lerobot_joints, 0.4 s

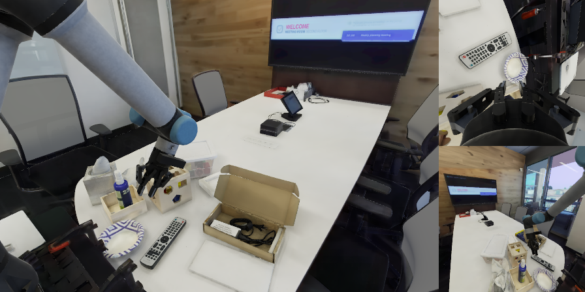R joints -187 -60 113 -110 -86 98, 410 102 161, -54 13 -83, -79 24 56, 32. Camera 84 -487 650, 69 56 -46, 62 -78 -2
{"j1.pos": -186.9, "j2.pos": -59.5, "j3.pos": 113.0, "j4.pos": -109.6, "j5.pos": -86.0, "j6.pos": 98.4, "grip.pos": 38}

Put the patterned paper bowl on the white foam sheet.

{"j1.pos": -191.0, "j2.pos": -55.4, "j3.pos": 110.8, "j4.pos": -105.5, "j5.pos": -85.3, "j6.pos": 95.1, "grip.pos": 38}
